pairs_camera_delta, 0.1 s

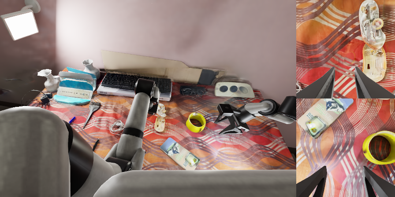R 303 123 620, -54 58 61, -4 -74 67, 51. L 1 62 736, 8 40 91, 97 17 -16, 28. Base. Camera 667, 0 -69 -72

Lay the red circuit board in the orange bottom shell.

R: position x=-48 y=+12 z=-4 rotation rx=+0.5 ry=-3.8 rz=-10.4 grip=+10 | L: position x=-28 y=+21 z=-21 rotation rx=-0.6 ry=+1.7 rz=-0.6 grip=+7 | base forward=+0 left=+0 turn_left=+0.0
